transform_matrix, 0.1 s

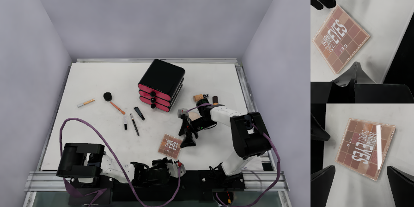R 189 -120 56, -23 84 -48, 89 -1 -46, 82. L 85 -46 39, 56 -64 -53, -82 -35 -44, 0. Camera -147 7 965, 51 0 -86, 0 -100 0
right matrix: 0.391 0.890 -0.235 0.189 0.537 -0.014 0.843 -0.120 0.747 -0.456 -0.483 0.056; gripper: 0.082
left matrix: -0.093 -0.825 0.558 0.085 -0.687 -0.353 -0.635 -0.046 0.720 -0.442 -0.534 0.039; gripper: 0.000

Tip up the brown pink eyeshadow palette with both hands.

right matrix: 0.403 0.886 -0.231 0.188 0.474 0.015 0.880 -0.115 0.783 -0.464 -0.414 0.058
left matrix: -0.097 -0.815 0.571 0.087 -0.691 -0.357 -0.628 -0.045 0.716 -0.455 -0.529 0.039
